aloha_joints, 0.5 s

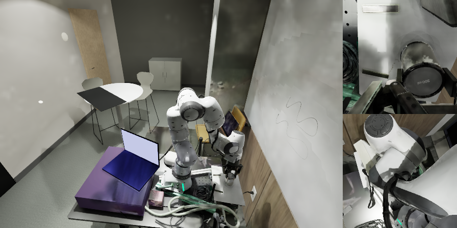R joints 24 -12 -17 -165 -29 148 114, 336 32 138, 0 -17 -98, 99 15 -2, 58. Camera 26 -770 1091, -11 85 -51, 99 13 0
[0.425, -0.214, -0.299, -2.881, -0.505, 2.588, 1.987, 0.66]

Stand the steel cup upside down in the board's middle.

[0.446, -0.210, -0.295, -2.870, -0.445, 2.573, 1.932, 0.20]
